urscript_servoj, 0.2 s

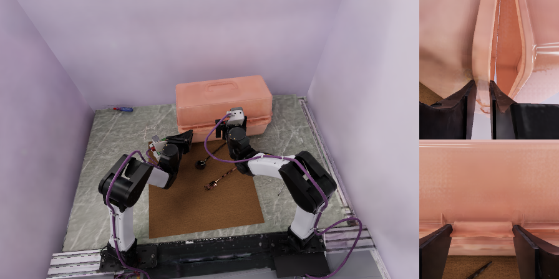R joints 33 103 52 46 29 2, 462 -100 181, 99 6 -9, 7 -100 0, 68. L joints -29 118 46 63 -17 -93, 463 65 120, 97 -20 -14, 14 -1 99, 15. Camera -117 5 946, 55 -3 -84, -8 -100 -2
servoj([0.5802, 1.8040, 0.9087, 0.7961, 0.5092, 0.0431]) # right
rq_move(52) # right
servoj([-0.5085, 2.0628, 0.8058, 1.1053, -0.3054, -1.6263]) # left
rq_move(210) # left

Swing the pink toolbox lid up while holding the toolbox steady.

servoj([0.5978, 1.7856, 0.8245, 0.8817, 0.5538, 0.0351]) # right
rq_move(107) # right
servoj([-0.5199, 2.0639, 0.7737, 1.1680, -0.2990, -1.6147]) # left
rq_move(255) # left
